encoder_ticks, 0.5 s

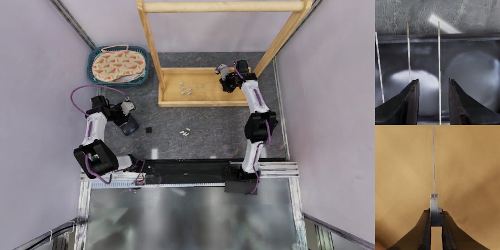R joints 9 134 114 -49 -21 -43, 503 -177 51, 27 44 -86, 84 -55 -1, 8. L joints 27 87 53 -47 28 75, 262 385 56, 32 -36 -88, -76 -65 -1, 24. Camera 47 10 1004, 21 2 -98, 9 -100 0
2149,3573,3346,1490,1804,1560,8,2359,3037,2648,1508,2365,2898,24

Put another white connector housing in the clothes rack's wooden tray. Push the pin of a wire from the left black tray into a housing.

2151,3583,3319,1517,1824,1567,0,2361,3041,2644,1499,2374,2899,24
